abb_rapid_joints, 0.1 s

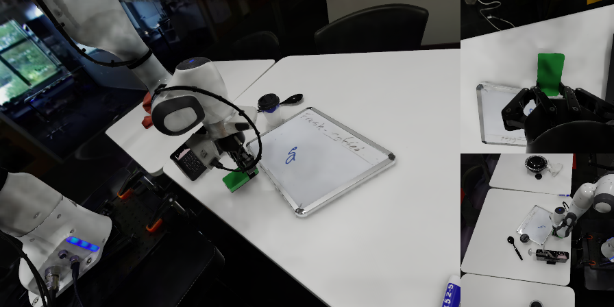R joints -19 35 -2 -139 11 173 -17, 416 -170 45, -2 2 -100, 27 96 2, 49. Camera 172 -594 508, 37 70 -61, 62 -68 -39
MoveAbsJ [-19.4,34.9,-1.7,-139.4,10.6,173.3,-17.0], vmax, fine, tool0;
g_MoveTo 49.0;

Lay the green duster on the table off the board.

MoveAbsJ [-17.7,34.7,-1.6,-143.1,10.5,177.9,-16.8], vmax, fine, tool0;
g_MoveTo 8.9;
